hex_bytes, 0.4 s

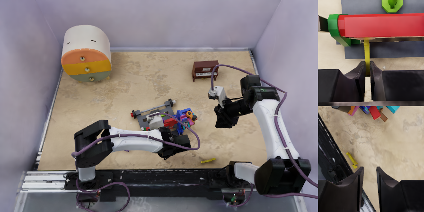R 245 784 361, -58 80 12, 45 20 87, 22. L -9 905 324, -22 75 62, 94 -1 34, 8. Camera 966, 0 87 49, 100 0 0

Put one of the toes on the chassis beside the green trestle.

800800800800800800C3B80B80C801800800800FFF
